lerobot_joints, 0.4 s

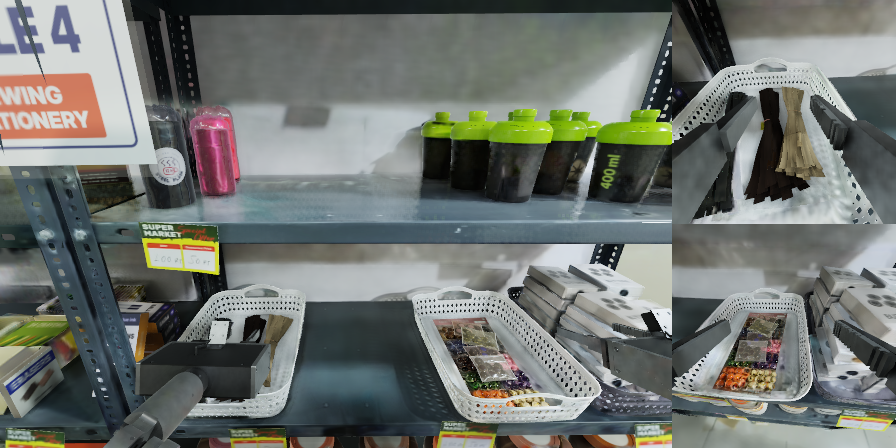R joints 143 -75 -55 -136 33 132 -13, 515 -413 195, 91 9 -40, 10 -100 0, 91. L joints -101 -109 154 -129 56 98 -27, 582 184 133, 93 -3 -36, -3 -100 0, 47. Torso joints 521. Base. Camera 129 0 516, 94 0 -33, 0 -100 -1
{"right_j1.pos": 143.4, "right_j2.pos": -75.0, "right_j3.pos": -54.8, "right_j4.pos": -136.0, "right_j5.pos": 32.8, "right_j6.pos": 131.9, "right_j7.pos": -13.1, "right_grip.pos": 99, "left_j1.pos": -101.4, "left_j2.pos": -108.7, "left_j3.pos": 153.6, "left_j4.pos": -129.0, "left_j5.pos": 55.9, "left_j6.pos": 97.6, "left_j7.pos": -26.9, "left_grip.pos": 52, "t1.pos": 521.1, "forward.pos": 0.0, "left.pos": 0.0, "turn_left.pos": 0.0}

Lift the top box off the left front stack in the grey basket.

{"right_j1.pos": 145.2, "right_j2.pos": -72.4, "right_j3.pos": -51.0, "right_j4.pos": -126.5, "right_j5.pos": 32.2, "right_j6.pos": 130.7, "right_j7.pos": -19.9, "right_grip.pos": 100, "left_j1.pos": -101.4, "left_j2.pos": -108.7, "left_j3.pos": 153.6, "left_j4.pos": -129.0, "left_j5.pos": 55.9, "left_j6.pos": 97.6, "left_j7.pos": -26.9, "left_grip.pos": 52, "t1.pos": 521.1, "forward.pos": 0.2, "left.pos": -0.1, "turn_left.pos": 0.0}
